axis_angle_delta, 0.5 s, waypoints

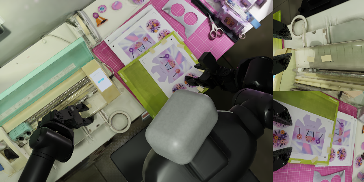R 229 -276 125, 53 11 -84, 20 -98 0, 55. L 355 181 130, -5 -41 -91, 99 -13 0, 32. Camera 143 94 1317, 14 -11 -98, -61 -79 0

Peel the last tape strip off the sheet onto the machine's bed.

done
